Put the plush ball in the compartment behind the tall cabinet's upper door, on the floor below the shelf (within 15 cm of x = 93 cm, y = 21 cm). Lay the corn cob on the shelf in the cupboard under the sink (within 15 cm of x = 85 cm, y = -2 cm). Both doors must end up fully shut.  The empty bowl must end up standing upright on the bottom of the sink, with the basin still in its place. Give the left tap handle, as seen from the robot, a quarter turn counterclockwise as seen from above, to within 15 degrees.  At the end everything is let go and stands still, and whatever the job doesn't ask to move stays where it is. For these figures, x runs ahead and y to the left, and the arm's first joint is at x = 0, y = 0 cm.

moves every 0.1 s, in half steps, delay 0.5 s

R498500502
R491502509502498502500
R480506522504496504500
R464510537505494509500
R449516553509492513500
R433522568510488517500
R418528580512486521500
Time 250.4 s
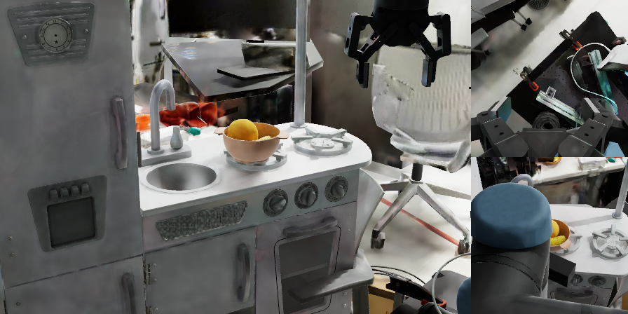C522 R558577502500600497600500508085

R405534589516482524500
R392540598518478526500
R381544605519476530500
R371548610521474532500
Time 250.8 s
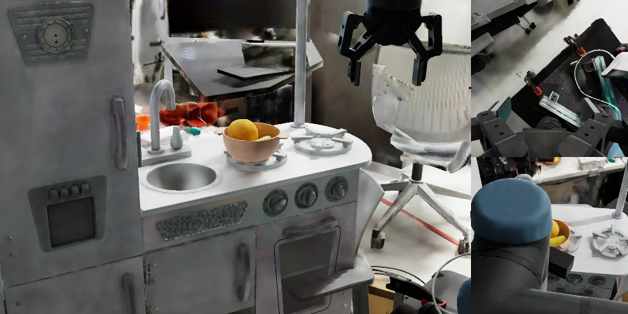C522 R553578508496600500599504510085

R363550611523470534500
R355552610527468535500
R349554606529466537500
R346556599531464537500
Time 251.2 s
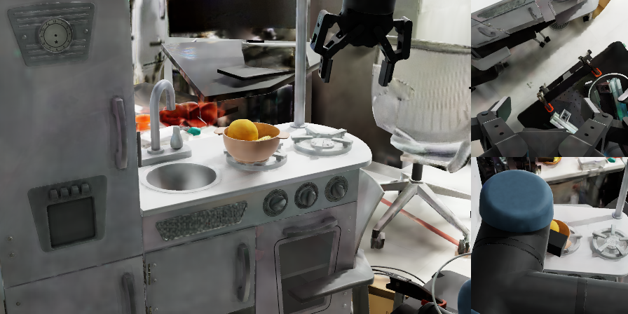C522 R542581519485599507597513519085

R344556591532462539500
R343556581534460540500
R347556569536458540500
R350556556539458538500
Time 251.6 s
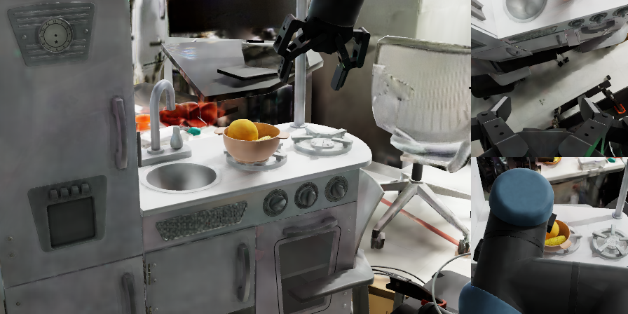C522 R525585533470594515592524532085

R355556542539456538500
R361556529540456538500
R370556513541456536500
R380556498541456536500
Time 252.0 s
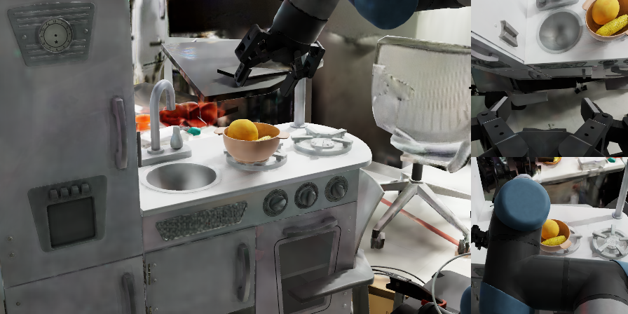C522 R506590545452585522580533550085

R389556485543456534500
R400556472541458534500
R412554459541458532500
R422554450541460530500
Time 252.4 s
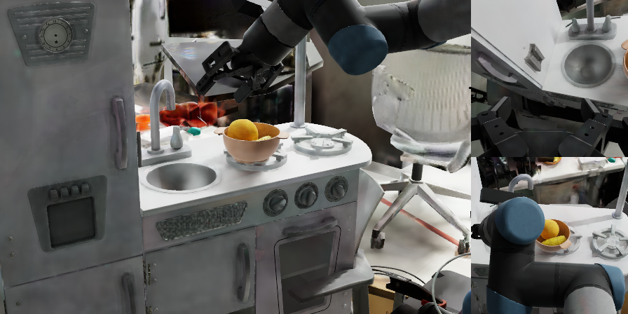C522 R488595552435571526564534569085

R433552441539462528500
R442550436537464528500
R452548431536466526500
R463546430534470523500
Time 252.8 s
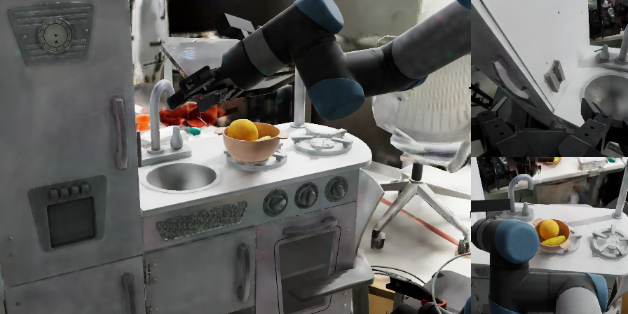C522 R475600551421556524546528584085

R471544431530472521500
R478542434528476517500
R484538438523478514500
R487534445519482512500
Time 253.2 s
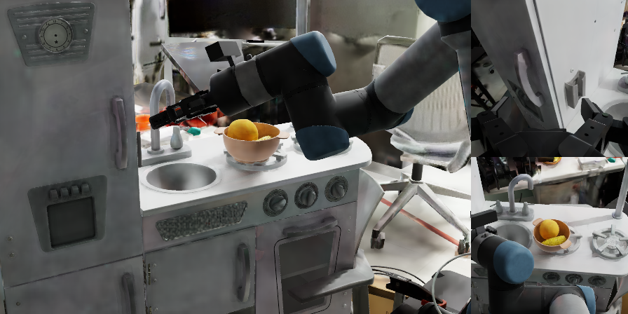C522 R467605545411541520529517594085

R493530453515486510500
R496524463509490507500
R499520474506492503500
R500516482
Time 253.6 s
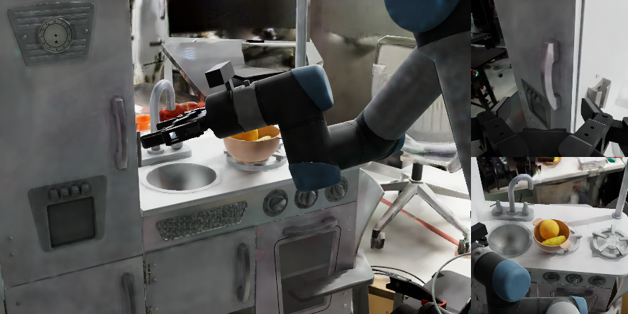C522 R463609538406531515517506598085

R501514488
R501514490
R501512492
R501512492
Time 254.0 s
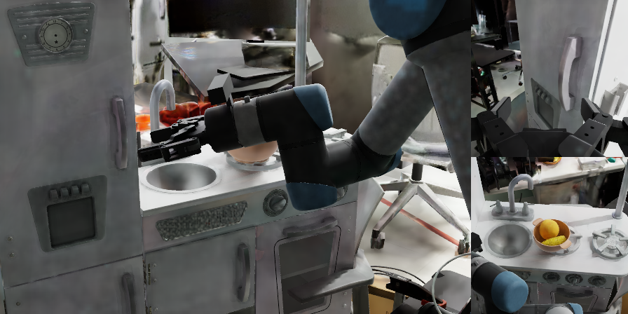C522 R462611533404526511512500599085

R501510494
R500506496
hold
hold
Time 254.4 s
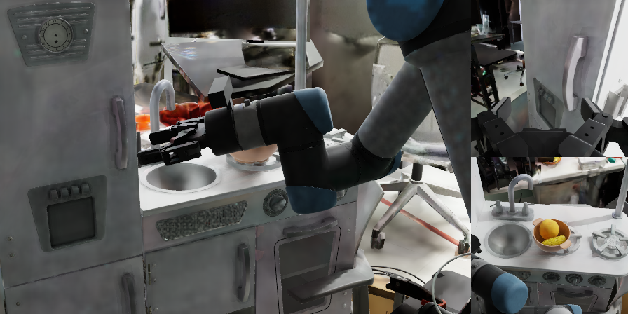C522 R462611532404526510510499599085

hold
R500498502
R500498504
R500498504
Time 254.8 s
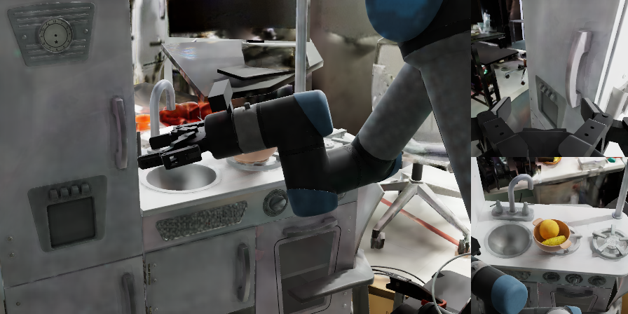C522 R462613532404526510510500599085

R500498502
R500498502
R500496502
R500498502
R500498502
R500498502
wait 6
R489494507
R479492512
R470490515
R462490516500498500500
R462490516
R460494514500494500500
R459496510500494500500
R461500504500492500500
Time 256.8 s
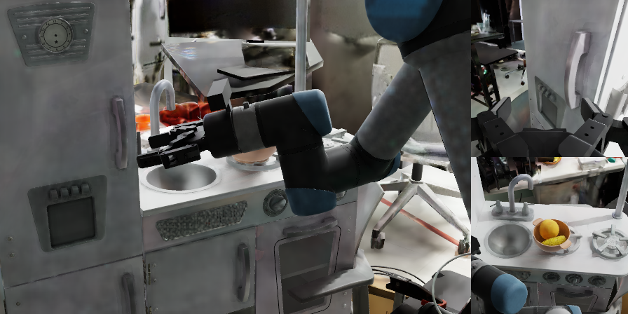C522 R461612533404526510510500599085

R464502497498492500500
R467502489498490500500
R467502485498490500500
R476502474500498500500
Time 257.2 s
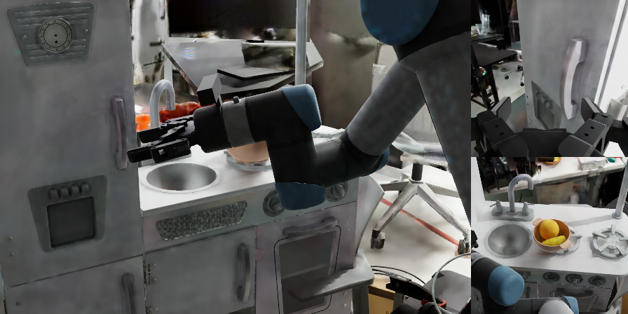C522 R457611535404526509510500600085

R485502464500504500500
R494504457500512500500
R501504452500516500500
R505504446498518500500
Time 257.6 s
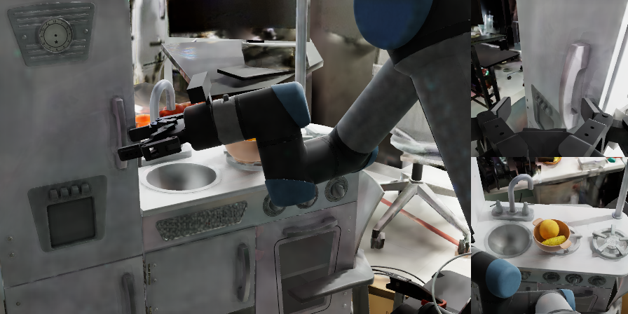C522 R452610535404526506506500600085

R507504452498516500500
R505504450498516500500
R505504450498518498500
R503504448498520498500
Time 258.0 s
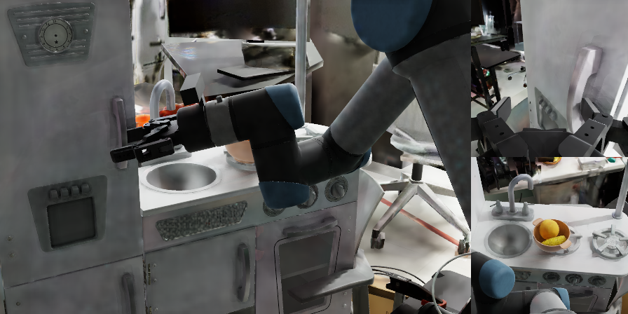C522 R450610532404526509509499600085

R503504444498522498500
R503504444500522500500
R503504444500522500500
R501504444500522500500
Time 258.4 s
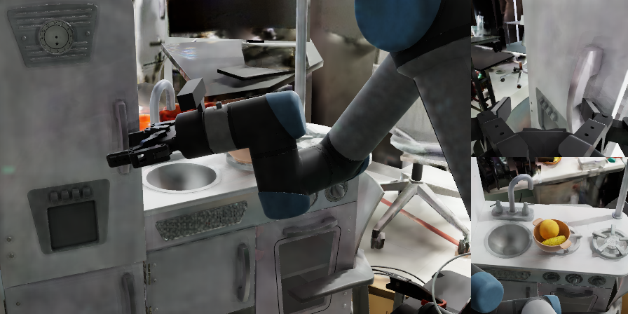C522 R451610527405525516516500599085

R499504444498522500500
R499504444498522498500
R497506443498522498500
R497506443498522498500
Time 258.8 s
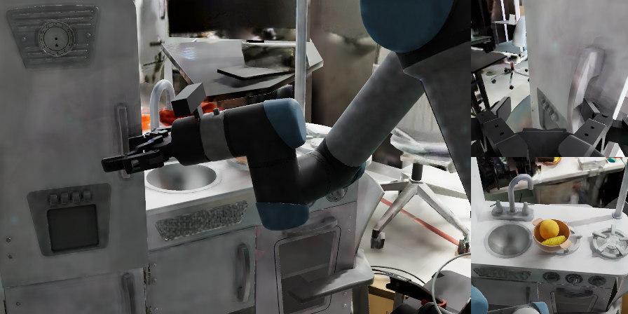C522 R451610522406525525525500597085

R495506443498522498500
R493506443498522500500
R493504445500522500500
R493504445500522500500
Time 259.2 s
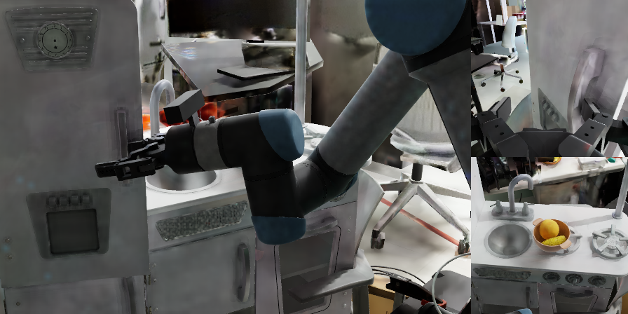C522 R450610517409525532533500594085

R489506447500522500500
R487504448500522498500
R483504450500522500500
R481504450500522498500
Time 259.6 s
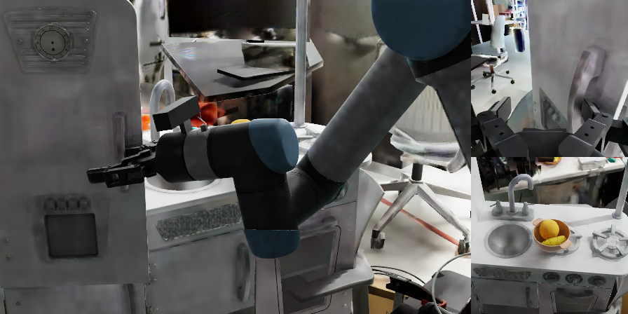C522 R449610511412526541542500591085

R481504450498522500500
R486504462498516500500
R484504462498516500500
R482504462500518500500
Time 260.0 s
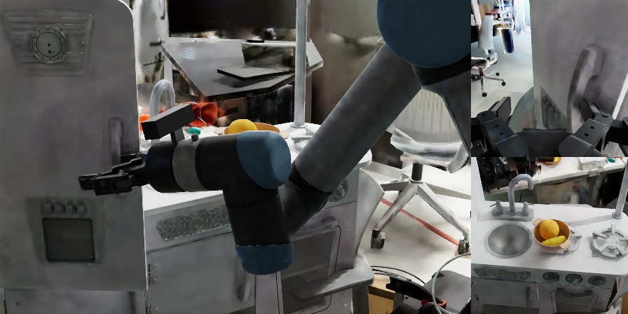C522 R448610504417526550552500586085

R478504460500520498500
R476502457500520498500
R474502455500522498500
R479502464500516500500
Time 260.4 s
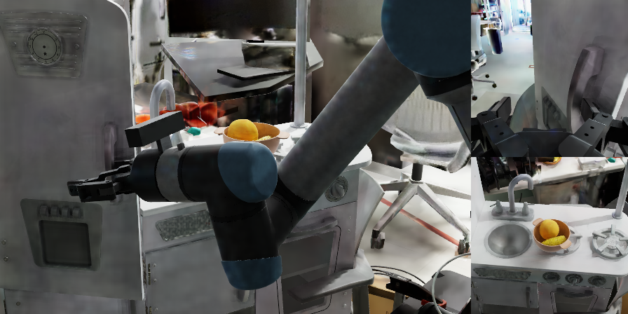C522 R446610500421526556558500581085

R477504466500516500500
R475504465500516500500
R473504463500518500500
R472504461500520498500
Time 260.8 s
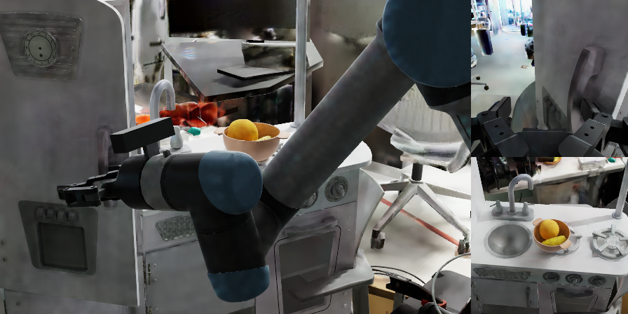C522 R443610495427526563565500576085

R470504459500522498500
R475504467500516498500
R475504467500516500500
R473504469500518500500
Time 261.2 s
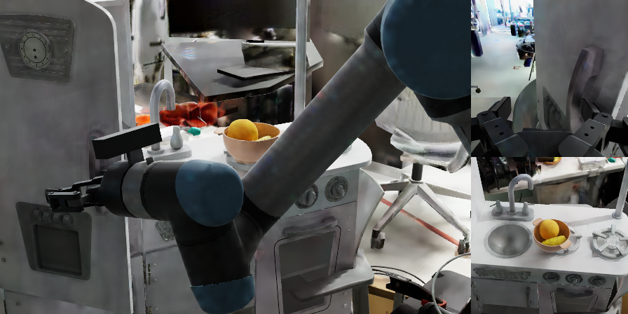C522 R441610491431526568571500571085

R469504467500518500500
R465502464500520500500
R463502464500522498500
R471502471500516498500
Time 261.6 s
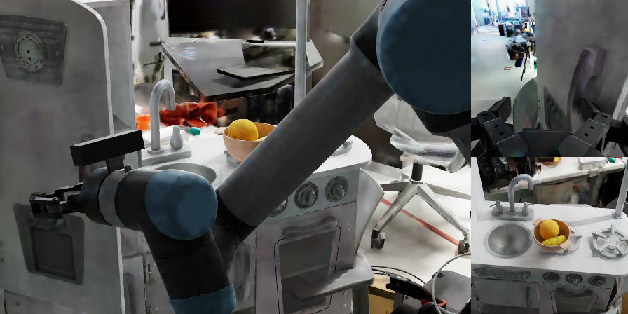C522 R438610488437526574576500565085

R489504471500510498500
R507504471500504500500
R517504472500498500500
R543478450
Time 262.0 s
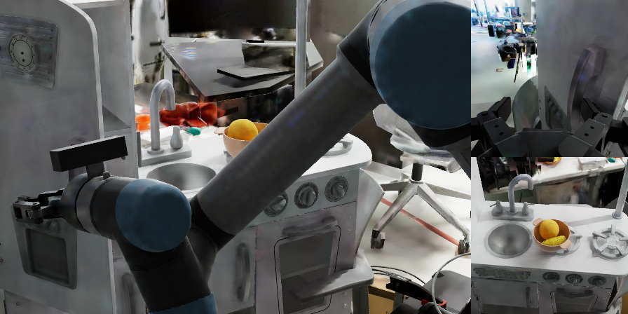C522 R434610484444525579581500558085

R567454426498494498500
R563456434
R549466447
R531482467
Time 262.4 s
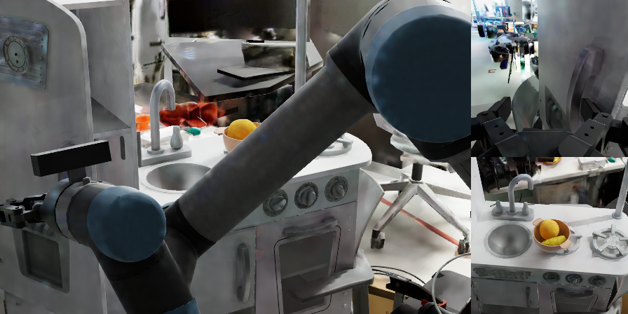C522 R433610481447525581584500555085

R520494480
R511500489
R509502493
R507504495
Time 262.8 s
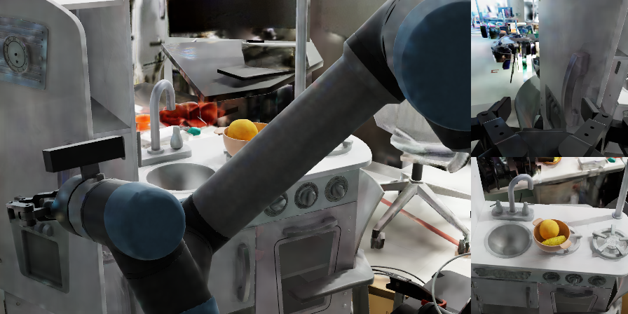C522 R439605474446526580583500556085

R504504496
R502504498
hold
hold
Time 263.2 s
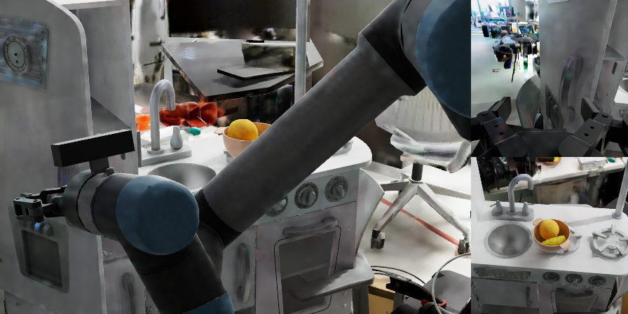C522 R440604472445526579582500557085

hold
hold
R501494506
R514484519499500492500
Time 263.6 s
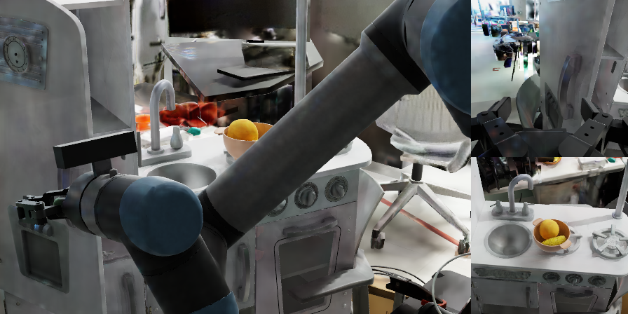C522 R441604472445527579582499557085

R535470538498500482500
R565454559495500469500
R599446578492500457500
R634446587489502449500
R668452589484502442500
R697466584480502440500
R716484569478502440500
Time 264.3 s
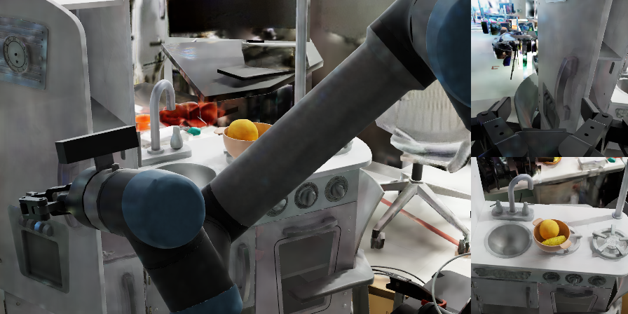C522 R443602474446529579582496557085

R724500554476504441500
R715514537475504447500
R689522522476504455500
R646522510481502468500
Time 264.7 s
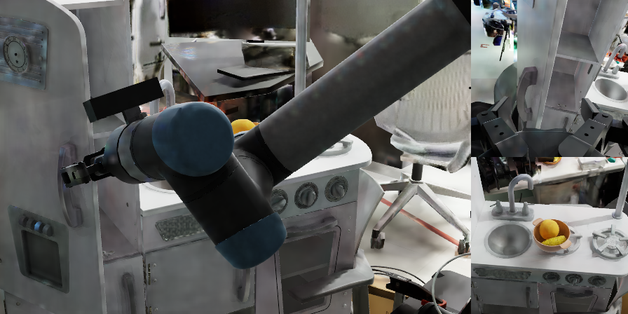C522 R459595485455544578580481557085

R598518506488502479500
R558512502493502489500
R530508501497500494500
R516504502
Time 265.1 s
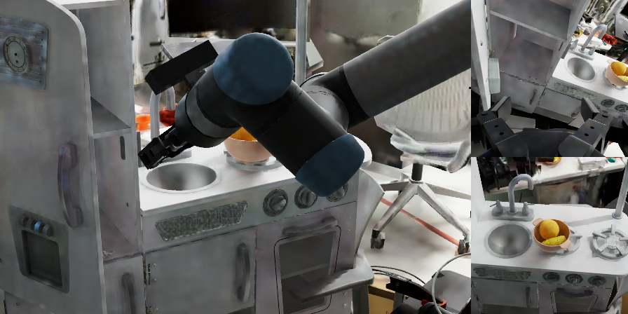C522 R482595491467559574576470558085

R508504501
R504502500
hold
hold
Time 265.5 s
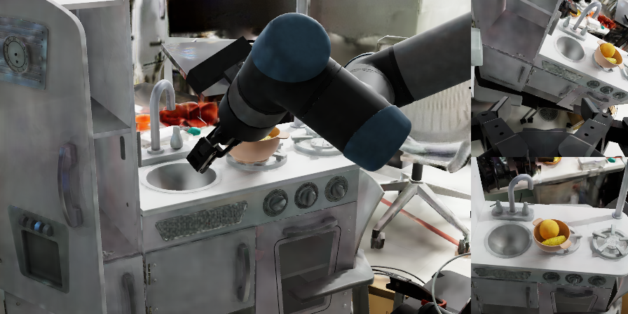C522 R496597491474566570573465559085

hold
hold
R495500508498500498500
R481502528495502493500
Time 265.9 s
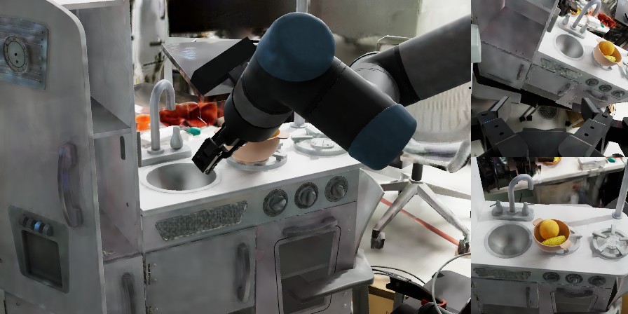C522 R497597492474567570572465560085

R464504559491502487500
R442504601484504480500
R426506645476504474500
R417512691469506469500
R419518731461506466500
R439514691466504475500
R455518719462506474500
R474524743456506478500
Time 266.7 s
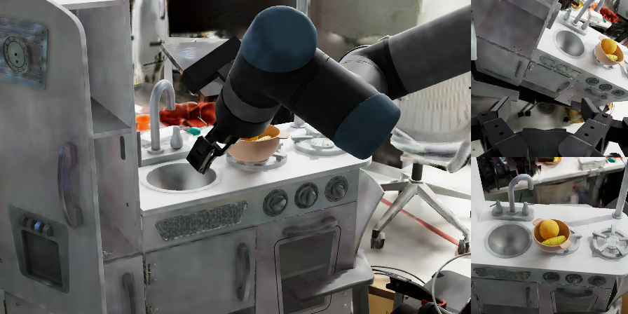C522 R493599499480572567570463561085

R483520697464506482500
R502526727457506484500
R524532746453508487500
R525524699461506492500
